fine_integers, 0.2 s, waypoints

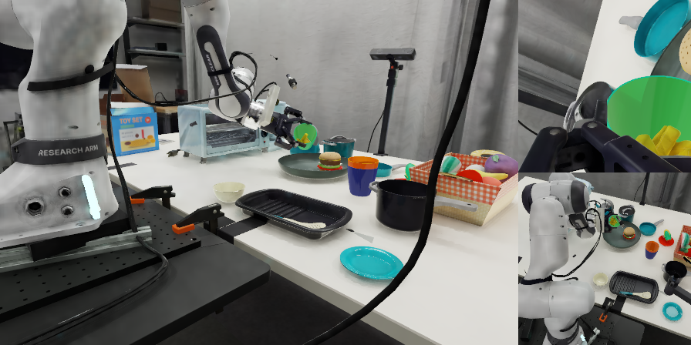R 722 61 117, 70 -63 -34, -58 -22 -78, 78. Camera -133 -615 296, 66 70 -28, 73 -68 0
72201,6057,11727,-16105,18661,-17117,7789

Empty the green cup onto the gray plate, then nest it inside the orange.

74519,5488,10351,-11611,19900,-15114,3794
